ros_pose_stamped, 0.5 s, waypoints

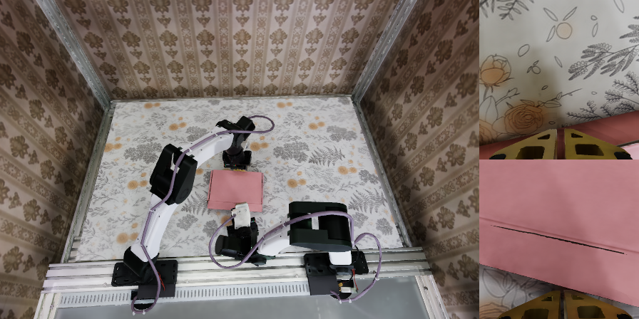R 182 3 13, 86 13 -49, 16 -99 1, 0. L 359 -16 31, -3 -21 -98, -18 -96 21, 0. Camera -146 25 935, 52 -3 -86, -5 -100 1
right_pose: {position: {x: 0.1815, y: 0.0029, z: 0.0127}, orientation: {x: -0.860, y: -0.072, z: -0.504, w: 0.035}}
right_gripper: {position: 0.0000}
left_pose: {position: {x: 0.3585, y: -0.0164, z: 0.0307}, orientation: {x: 0.990, y: -0.091, z: -0.003, w: 0.105}}
left_gripper: {position: 0.0000}

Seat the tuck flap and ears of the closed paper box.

right_pose: {position: {x: 0.1574, y: -0.0001, z: 0.0327}, orientation: {x: -0.858, y: -0.146, z: -0.492, w: -0.015}}
left_pose: {position: {x: 0.3590, y: -0.0158, z: 0.0304}, orientation: {x: 0.990, y: -0.093, z: -0.007, w: 0.104}}
